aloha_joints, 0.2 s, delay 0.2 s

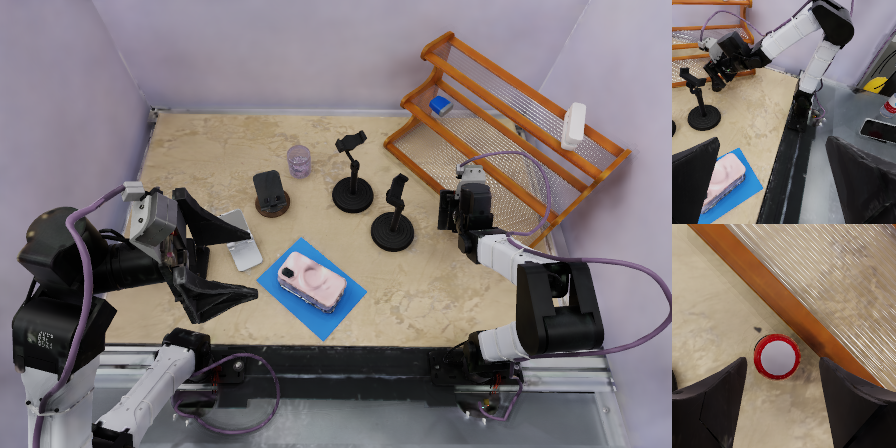R joints 5 83 34 11 12 0, 366 -306 60, 78 -14 -61, -8 -99 12, 62. L joints -13 40 82 -49 64 -5, 65 130 448, 22 -97 -7, -96 -23 18, 89. Camera -152 11 957, 48 -1 -88, 0 -100 1
[-0.223, 0.692, 1.438, -0.851, 1.121, -0.086, 1.00, 0.088, 1.453, 0.600, 0.197, 0.209, 0.008, 0.70]

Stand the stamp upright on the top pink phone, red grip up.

[-0.223, 0.692, 1.438, -0.851, 1.121, -0.086, 1.00, 0.087, 1.456, 0.606, 0.226, 0.188, 0.006, 0.70]
